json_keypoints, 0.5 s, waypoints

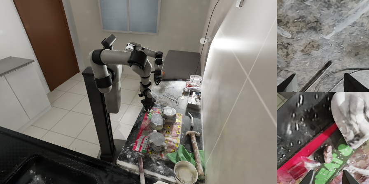R 301 -32 52, 1 0 -100, 79 61 0, 24. L 365 221 146, 0 -1 -100, 0 100 -1, 42. Base. Camera 309 -890 803, -8 82 -56, 100 10 0
{"right": {"points": [299.6, -31.3, 172.4, 283.1, -45.4, 52.3, 318.1, -18.2, 52.5]}, "left": {"points": [365.5, 221.9, 265.8, 365.4, 252.1, 145.7, 365.2, 190.4, 146.0]}, "base": [0.0, 0.0, 0.000]}

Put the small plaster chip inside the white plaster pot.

{"right": {"points": [299.6, -32.0, 131.9, 281.9, -45.9, 12.1, 315.8, -18.8, 11.8]}, "left": {"points": [365.3, 222.1, 265.9, 365.3, 252.5, 145.7, 365.1, 190.1, 146.1]}, "base": [0.0, 0.0, -0.001]}
